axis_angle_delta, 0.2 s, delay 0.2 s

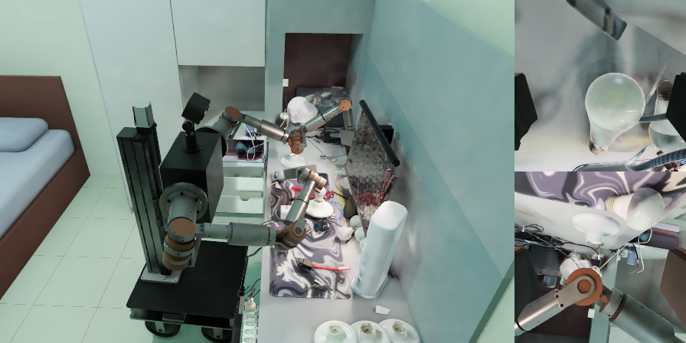R 500 230 143, -9 85 -52, -97 -19 -14, 72. L 790 486 87, 23 -30 -93, 39 -84 37, 72. Base. Camera 486 -1271 1157, -10 82 -56, 99 12 0

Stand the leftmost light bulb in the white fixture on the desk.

right position: 0.0 0.0 0.0; rotation: -0.74 -0.05 -0.67 0.2
left position: 1.9 -1.6 -4.9; rotation: -0.07 0.98 -0.18 0.8
base: 0.0 0.0 0.0
